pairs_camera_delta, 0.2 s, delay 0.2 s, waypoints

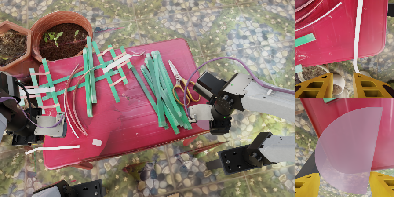R 233 80 732, 6 42 91, -1 -91 42, 53. L -323 106 637, 0 38 92, 6 92 -38, 18. Camera 743, 0 -36 -93

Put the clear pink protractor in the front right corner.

R: position x=-7 y=-7 z=+15 rotation rx=+3.5 ry=-3.0 rz=+0.7 grip=-11 | L: position x=+0 y=+0 z=+0 rotation rx=+0.1 ry=-0.7 rz=-0.5 grip=+2
